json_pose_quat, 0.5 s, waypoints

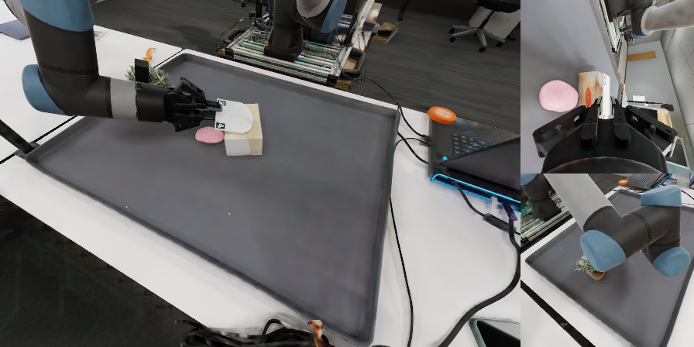R 594 39 96, -67 64 -36, -19 32 93, 18. Camera 921 311 408, -55 -24 -80, -43 90 3
{"arm": {"position": [0.594, 0.039, 0.096], "rotation": [0.247, 0.286, -0.775, -0.507], "gripper": 0.018}}

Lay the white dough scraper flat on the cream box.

{"arm": {"position": [0.594, 0.036, 0.081], "rotation": [0.248, 0.284, -0.774, -0.509]}}
